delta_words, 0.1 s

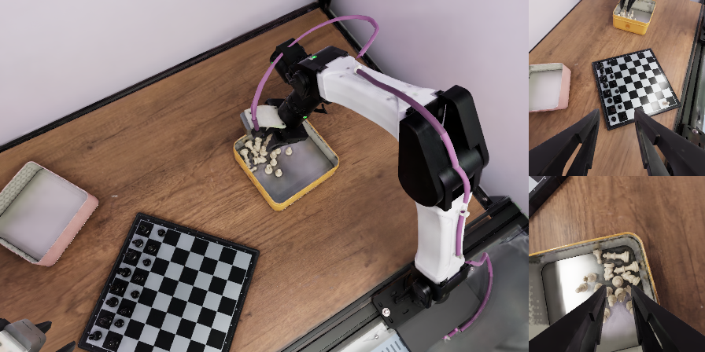R 18 692 337, -46 87 -19, -38 1 93, 31. L -296 547 -54, 38 75 55, 83 -1 -56, 44. Camera 750, 1 94 34, 100 -2 0

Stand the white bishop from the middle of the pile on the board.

R left 3 down 13 near 4 tipaway 0 open 1 L right 0 tipaway 0 close 1
